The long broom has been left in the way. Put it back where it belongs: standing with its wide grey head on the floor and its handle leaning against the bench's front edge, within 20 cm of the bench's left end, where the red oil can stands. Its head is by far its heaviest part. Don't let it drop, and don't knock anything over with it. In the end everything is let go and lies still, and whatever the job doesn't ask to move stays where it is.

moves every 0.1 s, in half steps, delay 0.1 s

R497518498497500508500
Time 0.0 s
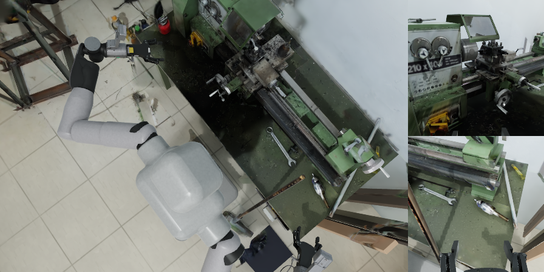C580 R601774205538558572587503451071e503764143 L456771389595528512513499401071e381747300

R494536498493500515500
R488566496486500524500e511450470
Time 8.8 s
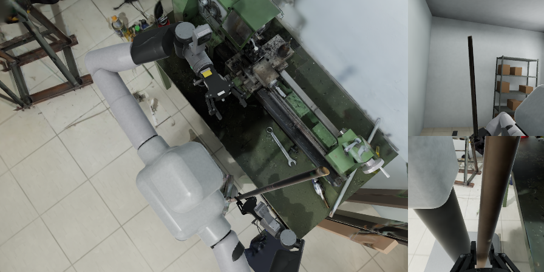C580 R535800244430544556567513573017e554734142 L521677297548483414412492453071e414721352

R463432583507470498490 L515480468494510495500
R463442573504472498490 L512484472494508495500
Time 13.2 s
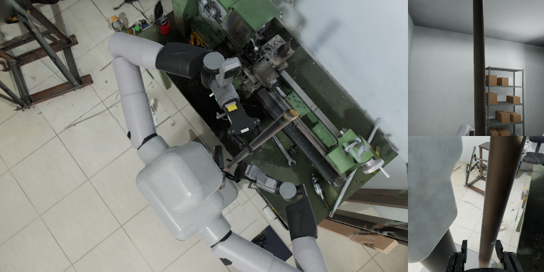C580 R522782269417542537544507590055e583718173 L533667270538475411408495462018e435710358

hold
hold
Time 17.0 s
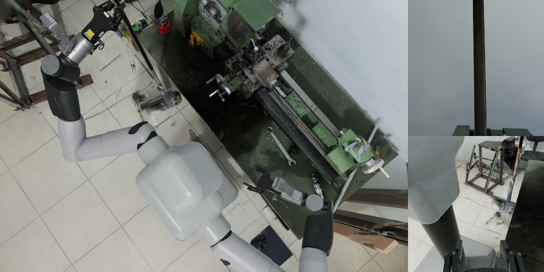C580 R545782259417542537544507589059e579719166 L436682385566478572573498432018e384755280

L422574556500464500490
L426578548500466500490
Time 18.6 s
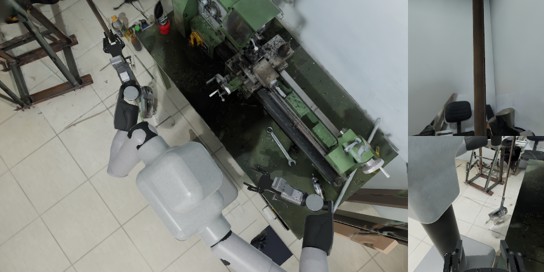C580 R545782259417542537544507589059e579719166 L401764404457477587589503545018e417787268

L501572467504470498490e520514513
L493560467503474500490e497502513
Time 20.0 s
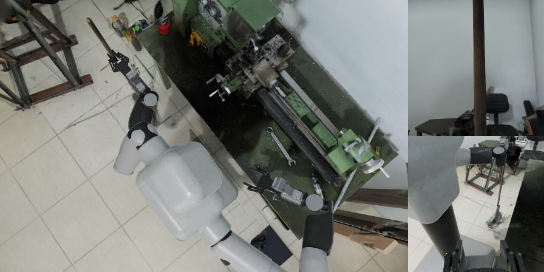C580 R545782259417542537544507589059e579719166 L396781393435476572574501567018e418789271

L502496501
hold
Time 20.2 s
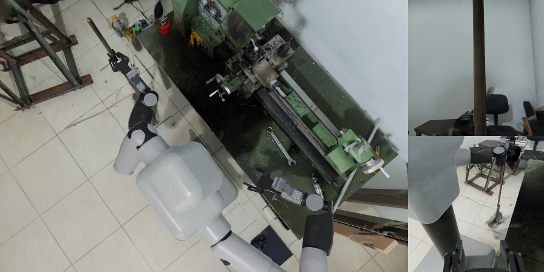C580 R545782259417542537544507589059e579719166 L397781393435476572574501567018e418789271

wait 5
L498504499
L497508498
L497510498
L497512498497500498490
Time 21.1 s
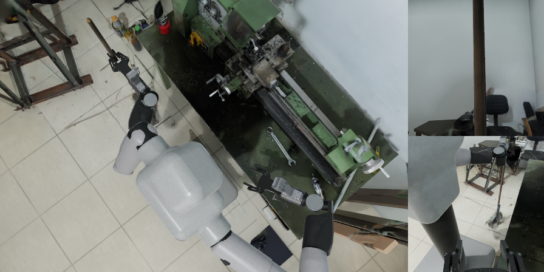C580 R545782259417542537544507589059e579719166 L396781393435475572574501567018e418789271

L495514496e486492499
L497512495e484492500
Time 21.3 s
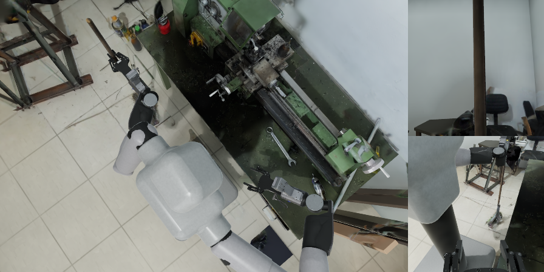C580 R545782259417542537544507589059e579719166 L396783393435477572574501567018e418789271

L498510499
L498512499
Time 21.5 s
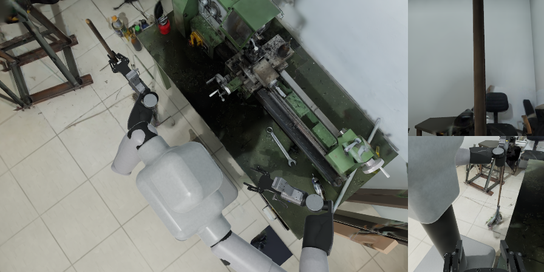C580 R545782259417542537544507589059e579719166 L396783393435477572574501567018e417788271

L498512499
L498512499
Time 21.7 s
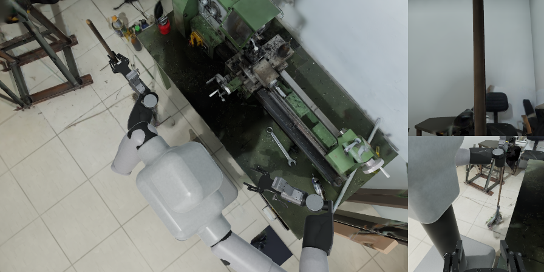C580 R545782259417542537544507589059e579719166 L396784393435477572574501567018e417788271

L500514500
L500512500
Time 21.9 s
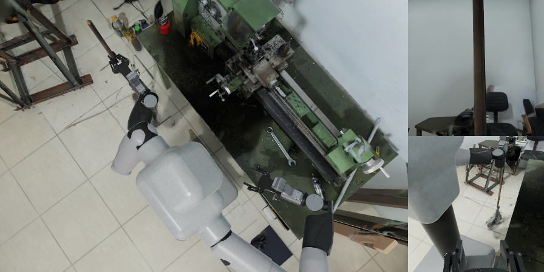C580 R545782259417542537544507589059e579719166 L396785393435477572574501567018e417789271

L498512499
L498514499
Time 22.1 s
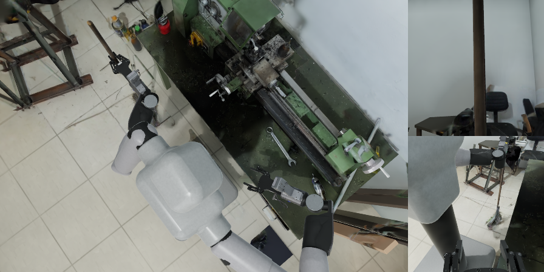C580 R545782259417542537544507589059e579719166 L396786393435477572574501567018e417789271

L500514500
L498518499
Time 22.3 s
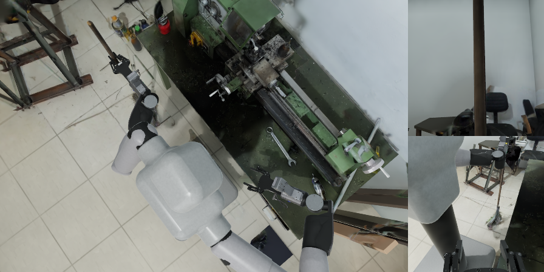C580 R545782259417542537544507589059e579719166 L396786393435476572574501567018e417789272

L497522498
L500500500500500500490
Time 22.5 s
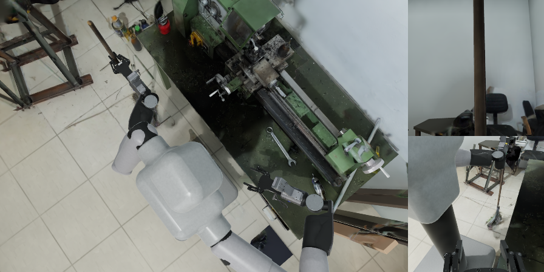C580 R545782259417542537544507589059e579719166 L396786393435475572574500567018e417789272

hold
hold
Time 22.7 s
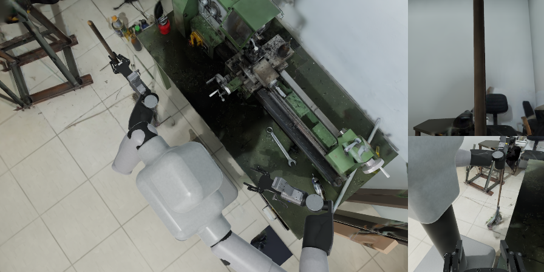C580 R545782259417542537544507589059e579719166 L396786393435475572574501567018e417789272

hold
hold
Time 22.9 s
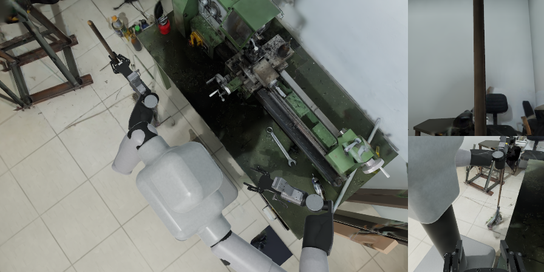C580 R545782259417542537544507589059e579719166 L396786393435475572574501567018e417789272

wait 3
L511504512
L523506523498500503490
L542510541496500505490
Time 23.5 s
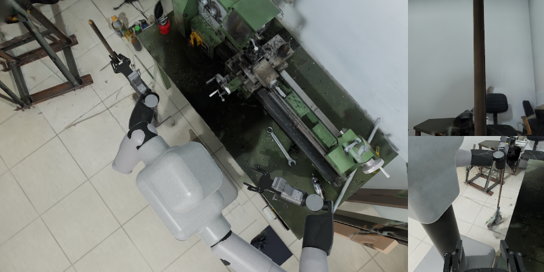C580 R545782259417542537544507589059e579719166 L398786395436475572574502567018e418790274

L551512551495500506490
L556514558493500505490
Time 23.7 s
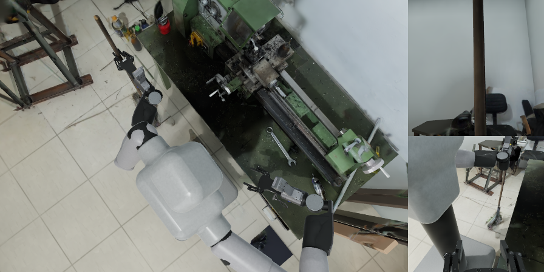C580 R545782259417542537544507589059e579719166 L402787399436475573574504567018e420791278

L556516558493500505490e553526549
L558518556493500505490e560524547
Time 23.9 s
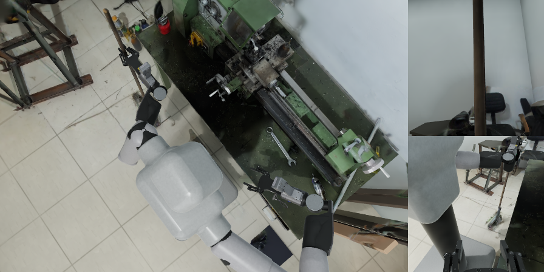C580 R545782259417542537544507589059e579719166 L409788406437475573574509566018e425794285

L556520555492498504490
L558522556492500504490
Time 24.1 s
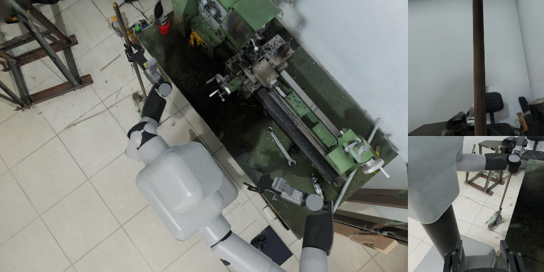C580 R545782259417542537544507589059e579719166 L413789410437475574574511567018e429796288

L558522556493500505490
L547520547493500505490e555508541
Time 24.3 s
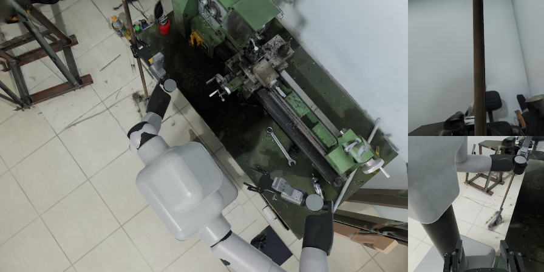C580 R545782259417542537544507589059e579719166 L420791417438475574573515566018e434797295

L539518538493500502490e553506529
L526516526
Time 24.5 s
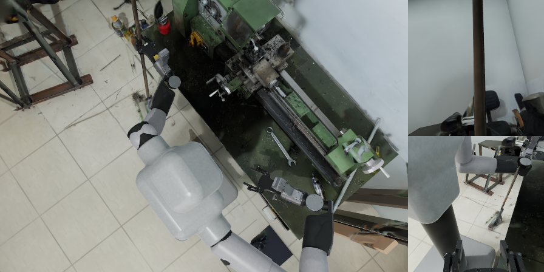C580 R545782259417542537544507589059e579719166 L424792421438475575573517566018e439798299

L521514519497500500490
L516512512
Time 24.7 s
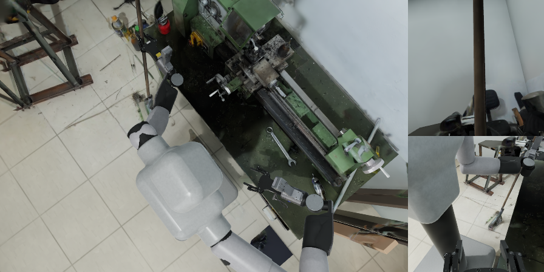C580 R545782259417542537544507589059e579719166 L426793423438475575573518566018e441798301

L511512509
L506510505e520502501
